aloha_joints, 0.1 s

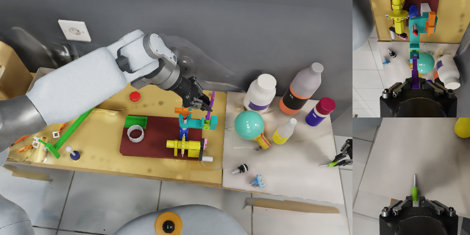R joints 59 5 -138 65 20 27 -56, 262 -637 22, -3 22 -98, 99 -10 -5, 12. L joints -33 -76 72 -77 120 -26 -53, 459 -194 271, -18 -61 -77, 95 -30 2, 16. Camera 84 -4 991, 45 -10 -89, -23 -97 0
[-0.573, -1.320, 1.254, -1.336, 2.093, -0.450, -0.929, 0.15, 1.025, 0.095, -2.406, 1.136, 0.352, 0.472, -0.976, 0.12]

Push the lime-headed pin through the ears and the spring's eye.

[-0.573, -1.320, 1.254, -1.336, 2.093, -0.450, -0.929, 0.00, 0.992, 0.134, -2.407, 1.115, 0.415, 0.477, -1.005, 0.00]
